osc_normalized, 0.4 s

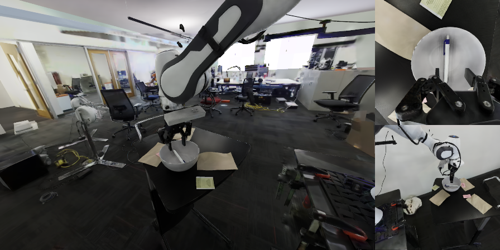R 673 52 90, -1 -1 -100, 58 81 -1, 58. Camera 415 450 401, 42 -81 -42, -90 -44 -5

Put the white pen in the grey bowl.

[0.002, 0.001, 0.231, 0.000, 0.000, 0.000, -1.00]
